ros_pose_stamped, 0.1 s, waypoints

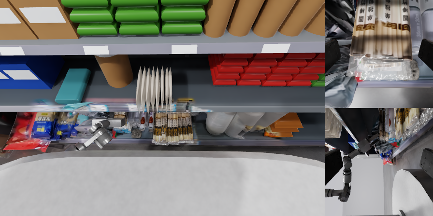R 260 -218 199, 50 87 -2, -2 -1 -100, 94. L 527 335 206, 57 0 -82, 0 -100 0, 94. Base. Camera 62 -1 1122, 52 3 -86, 2 -100 -3
right_pose: {position: {x: 0.2600, y: -0.2176, z: 0.1988}, orientation: {x: -0.689, y: 0.186, z: -0.177, w: 0.678}}
right_gripper: {position: 0.0938}
left_pose: {position: {x: 0.5275, y: 0.3354, z: 0.2058}, orientation: {x: 0.954, y: -0.002, z: 0.299, w: 0.000}}
left_gripper: {position: 0.0937}
base: {forward: 0.0000, left: 0.0000, turn_left: 0.000}

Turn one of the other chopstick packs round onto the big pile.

right_pose: {position: {x: 0.2596, y: -0.2170, z: 0.1986}, orientation: {x: -0.690, y: 0.186, z: -0.178, w: 0.676}}
left_pose: {position: {x: 0.5304, y: 0.3333, z: 0.1980}, orientation: {x: 0.954, y: 0.003, z: 0.300, w: -0.003}}
left_gripper: {position: 0.0939}
base: {forward: -0.0004, left: 0.0006, turn_left: 0.000}
